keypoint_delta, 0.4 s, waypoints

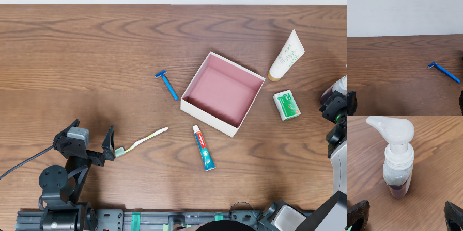R 477 745 293, 43 62 65, 84 -1 -54, 70. L -204 722 219, 21 17 96, 98 -7 -20, 94. Camera 895, 0 94 33, 100 0 0

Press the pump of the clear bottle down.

R521429545554502461438504536 L500500500
